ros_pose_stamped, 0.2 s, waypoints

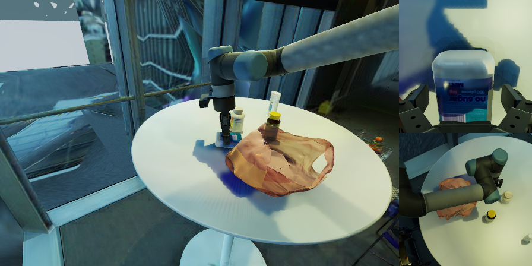R 726 22 31, -17 -6 -98, 71 -70 -8, 77. Camera 307 477 393, 68 -53 -50, -61 -80 2
pose: {position: {x: 0.7256, y: 0.0222, z: 0.0315}, orientation: {x: -0.917, y: -0.388, z: 0.092, w: 0.006}}
gripper: {position: 0.0766}

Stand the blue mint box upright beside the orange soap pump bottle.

pose: {position: {x: 0.7256, y: 0.0241, z: 0.0294}, orientation: {x: -0.886, y: -0.388, z: 0.236, w: -0.092}}
gripper: {position: 0.0768}
